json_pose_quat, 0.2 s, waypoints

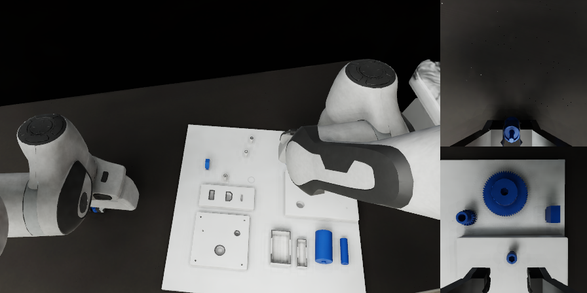R 479 -270 78, 0 0 -100, -27 -96 0, 31. L 511 210 17, -1 1 -100, -27 -96 0, 12. Camera 143 7 765, 53 -9 -85, -18 -98 0
{"right": {"position": [0.479, -0.270, 0.078], "rotation": [0.001, 0.991, -0.134, 0.002], "gripper": 0.031}, "left": {"position": [0.511, 0.210, 0.017], "rotation": [0.003, -0.990, 0.138, 0.005], "gripper": 0.012}}

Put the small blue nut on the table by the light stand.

{"right": {"position": [0.479, -0.272, 0.078], "gripper": 0.033}, "left": {"position": [0.512, 0.210, 0.017], "rotation": [-0.001, -0.991, 0.135, 0.005], "gripper": 0.000}}
